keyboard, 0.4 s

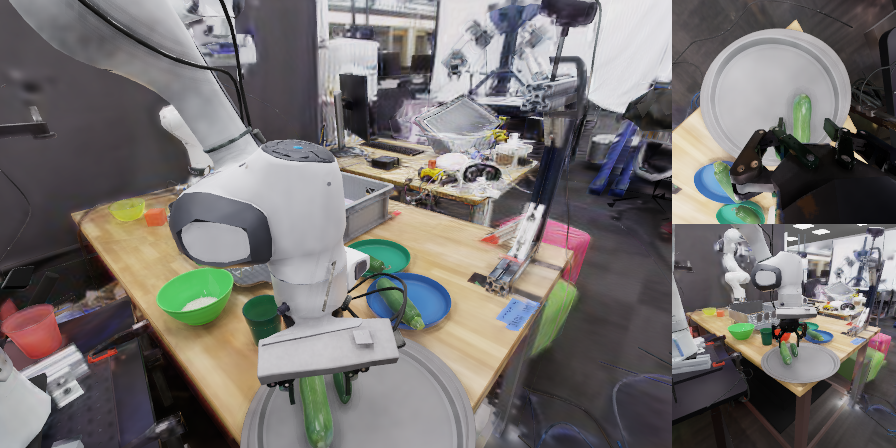R -42 416 316, 0 100 -1, -99 0 -14, 73. Camera 497, -2 44 90, 100 5 0

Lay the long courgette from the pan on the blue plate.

> r1 w1
